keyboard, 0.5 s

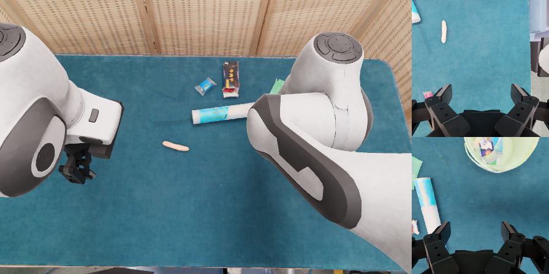R 190 663 277, -1 100 1, 3 1 -100, 72. L -216 559 183, -1 100 -2, -15 -2 -99, 85. Camera 872, 1 93 36, 100 -1 0

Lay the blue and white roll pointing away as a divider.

R> a23 f29 w41 q2 x1
